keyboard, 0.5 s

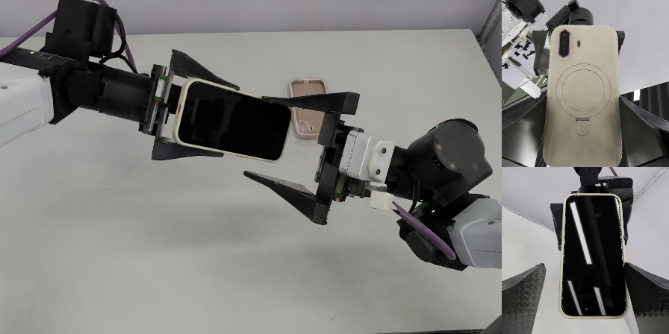R 23 428 346, -97 -24 9, 23 -65 72, 88. L -29 419 367, 97 24 -10, 23 -64 74, 75. Camera 707, 1 81 58, 100 -2 0

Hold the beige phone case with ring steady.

R> a6 f6 w8 k1 l1 L> w1 x13
